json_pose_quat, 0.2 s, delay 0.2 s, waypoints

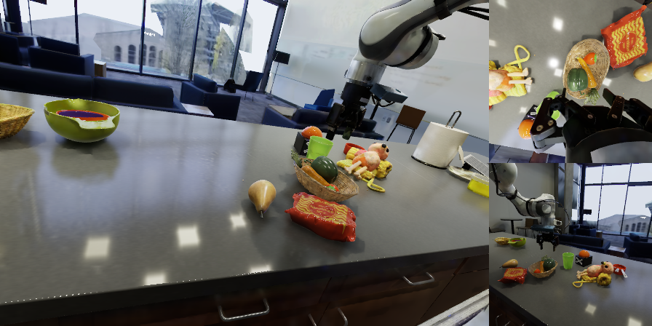R 504 -16 164, 1 2 -100, -19 98 2, 88. Camera 10 584 336, 78 -48 -40, -43 -88 22
{"arm": {"position": [0.504, -0.016, 0.164], "rotation": [0.004, -0.094, 0.996, 0.009], "gripper": 0.088}}

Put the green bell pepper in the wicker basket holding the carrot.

{"arm": {"position": [0.509, -0.019, 0.163], "rotation": [-0.002, -0.088, 0.996, -0.001]}}
